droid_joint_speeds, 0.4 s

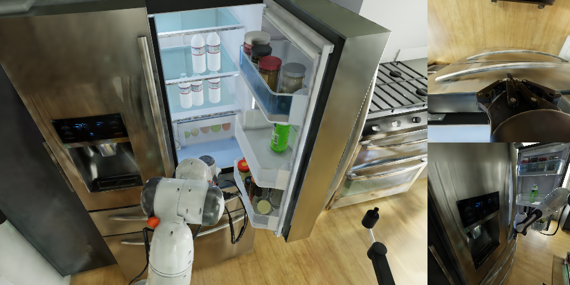R joints -33 22 13 -128 -2 157 -24, 553 -183 177, 15 1 -99, -7 100 0, 0. Camera -268 -109 1322, 73 -11 -68, -17 -99 -2

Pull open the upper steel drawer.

[0.00, 0.03, -0.02, -0.06, 0.00, 0.08, -0.02, 1.00]
